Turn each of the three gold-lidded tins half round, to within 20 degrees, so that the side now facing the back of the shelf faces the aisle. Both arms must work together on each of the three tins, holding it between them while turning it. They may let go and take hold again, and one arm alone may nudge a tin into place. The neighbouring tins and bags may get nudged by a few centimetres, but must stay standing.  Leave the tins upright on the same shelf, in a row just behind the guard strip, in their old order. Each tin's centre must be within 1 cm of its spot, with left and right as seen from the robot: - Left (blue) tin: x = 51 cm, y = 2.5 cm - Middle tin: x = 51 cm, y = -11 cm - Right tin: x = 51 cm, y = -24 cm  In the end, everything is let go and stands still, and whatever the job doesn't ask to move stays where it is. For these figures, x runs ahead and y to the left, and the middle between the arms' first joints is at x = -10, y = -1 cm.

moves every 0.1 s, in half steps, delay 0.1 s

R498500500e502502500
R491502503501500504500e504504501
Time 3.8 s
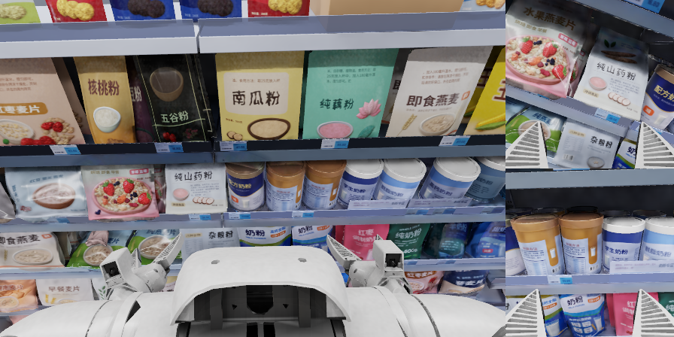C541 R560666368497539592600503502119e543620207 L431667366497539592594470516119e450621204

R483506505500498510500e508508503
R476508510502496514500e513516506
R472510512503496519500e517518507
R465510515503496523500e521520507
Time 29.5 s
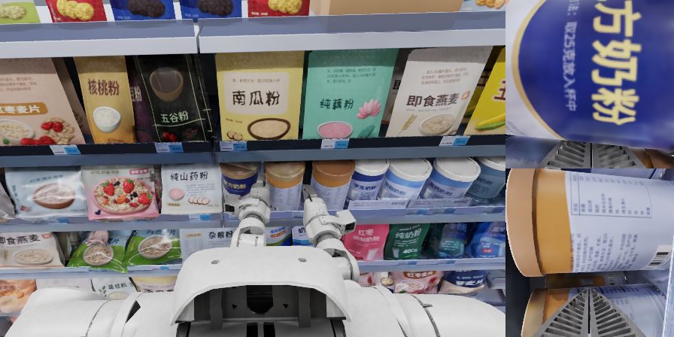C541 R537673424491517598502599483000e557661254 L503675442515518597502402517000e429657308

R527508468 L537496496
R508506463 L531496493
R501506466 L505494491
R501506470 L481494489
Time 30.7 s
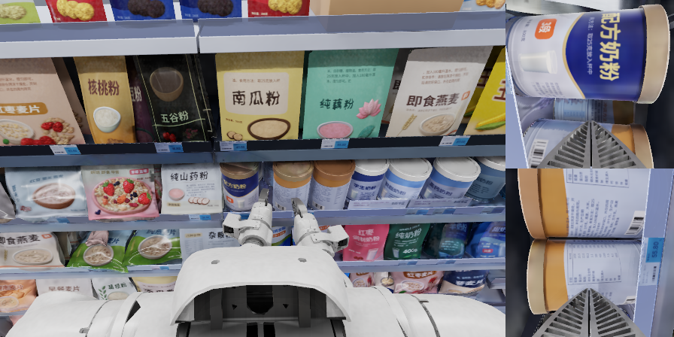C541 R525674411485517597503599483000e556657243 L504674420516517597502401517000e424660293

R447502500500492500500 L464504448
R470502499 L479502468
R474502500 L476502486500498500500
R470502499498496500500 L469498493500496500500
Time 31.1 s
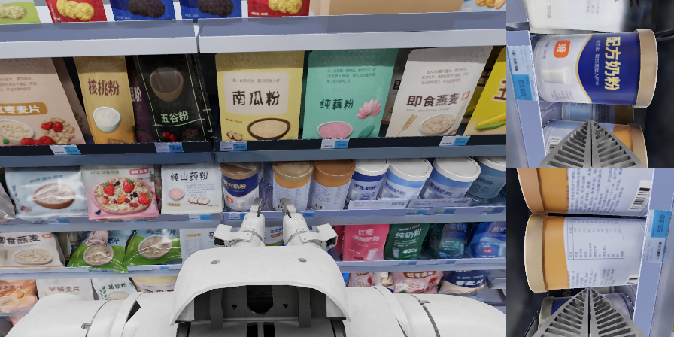C541 R516674410481517597504599483000e554657244 L498675411516518597502402517000e418660287

R476502500 L466498495
R478500501500496500500 L472500496
R480502499 L476500496500496500500
R482502499 L483498495
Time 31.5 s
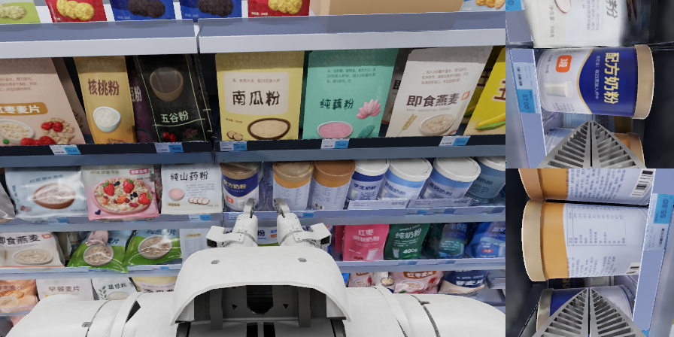C541 R512674411480518596504598483000e553658245 L493675411514518597502402518000e415659285

R486502500 L484498498
R490502498 L484498498
R490502498500498500500 L486498498
R490504498 L488498498
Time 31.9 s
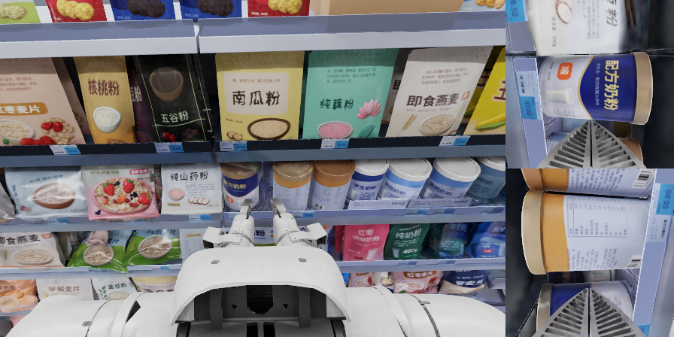C541 R509674410479518596504598483000e552658245 L490675410513518598502402517000e413658284

R490504500 L488498498
R492502501 L492498499500498500500
R496500499
hold
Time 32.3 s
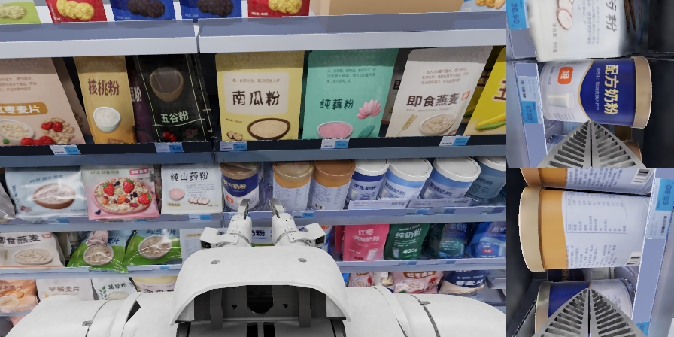C541 R508674410478518596504598483000e552658246 L489674410513518598502402518000e412658283

hold
hold
R498500526500492500500 L469500501
R498502550500488500500 L439500501
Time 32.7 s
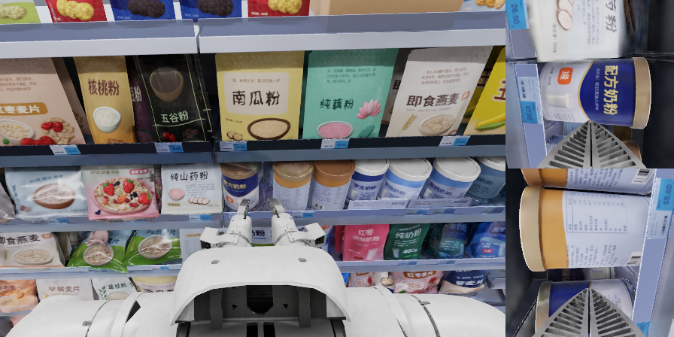C541 R508674411477518596504598483000e552658247 L487674410512518598502402518000e411657283

R499498546500490500500 L447500500
R489498547 L452502499
R483500558 L439500501
R481496558 L441500499
